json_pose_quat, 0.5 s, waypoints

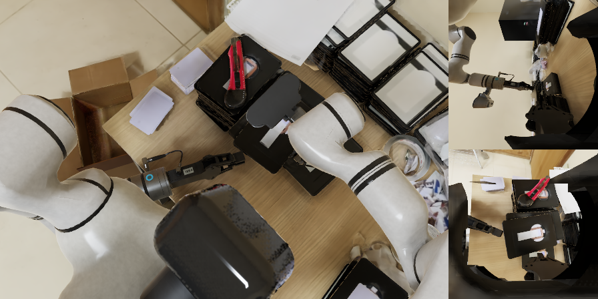R 357 65 128, 22 11 -97, 97 -1 22, 0. L 244 139 122, 90 -43 -1, -1 0 -100, 12. Camera 40 -37 1011, 21 22 -95, 73 -69 0
{"right": {"position": [0.357, 0.065, 0.128], "rotation": [0.040, 0.702, 0.701, 0.118], "gripper": 0.000}, "left": {"position": [0.244, 0.139, 0.122], "rotation": [0.376, -0.381, 0.600, -0.594], "gripper": 0.012}}

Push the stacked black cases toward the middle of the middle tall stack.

{"right": {"position": [0.354, 0.083, 0.127], "rotation": [0.042, 0.699, 0.703, 0.121]}, "left": {"position": [0.245, 0.115, 0.122], "rotation": [0.375, -0.383, 0.598, -0.596], "gripper": 0.000}}
